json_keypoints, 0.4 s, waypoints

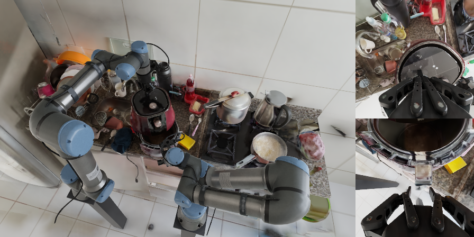R 233 -119 95, 34 22 -91, 53 -85 -1, 55. L 491 74 330, 1 0 -100, -34 -94 0, 0. Camera -301 -312 1227, 59 15 -79, 25 -97 0
{"right": {"points": [191.9, -145.4, 204.3, 212.8, -87.3, 94.9, 252.6, -150.4, 94.4]}, "left": {"points": [490.5, 74.0, 449.7, 487.9, 64.6, 329.7, 494.7, 83.4, 329.7]}}

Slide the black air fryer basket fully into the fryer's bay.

{"right": {"points": [198.4, -142.5, 194.7, 219.8, -85.2, 85.0, 259.2, -147.9, 84.9]}, "left": {"points": [490.3, 74.1, 449.8, 487.6, 64.6, 329.7, 494.4, 83.5, 329.8]}}
